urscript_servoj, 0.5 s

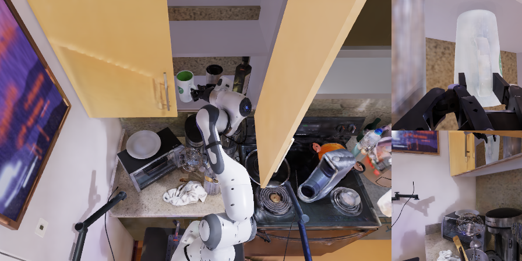R joints 63 -31 -55 -96 13 133 -43, 620 -25 721, 73 54 -41, -59 81 1, 33. Camera -254 -26 1528, 61 0 -79, 0 -100 0
servoj([1.0951, -0.5431, -0.9539, -1.6673, 0.2191, 2.3249, -0.7508])
rq_move(154)

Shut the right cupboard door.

servoj([0.9256, -0.6859, -0.8198, -1.8015, 0.1663, 2.3075, -0.7466])
